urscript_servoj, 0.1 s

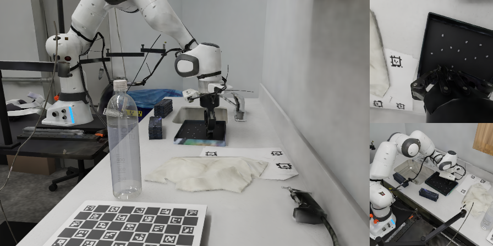R joints -1 37 -14 -108 15 145 -34, 613 -161 20, 0 -1 -100, -18 98 -1, 18. Camera 635 -1264 387, -10 95 -28, 99 11 -1
servoj([-0.0221, 0.6504, -0.2378, -1.8843, 0.2541, 2.5364, -0.5972])
rq_move(204)

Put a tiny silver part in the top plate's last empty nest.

servoj([-0.0379, 0.6578, -0.2317, -1.8693, 0.2576, 2.5182, -0.6130])
rq_move(203)
